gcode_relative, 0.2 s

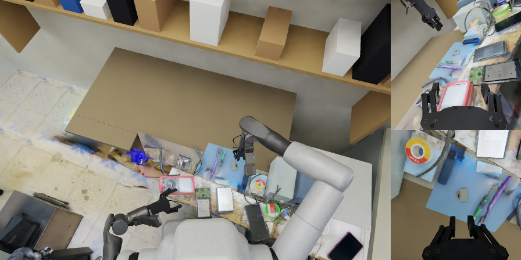R 420 -201 150, -9 -1 -100, -9 100 0, 21. L 250 101 121, 40 -90 -17, -79 -25 -56, 72. Camera 50 26 1245, 43 -1 -90, -3 -100 0

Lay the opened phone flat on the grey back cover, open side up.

T1 G91 G1 X0.0 Y0.0 Z0.0 A0.0 B0.0 C0.0 S22.4
T2 G91 G1 X-19.6 Y-10.1 Z-13.9 A2.0 B-1.5 C-4.6 S72.4
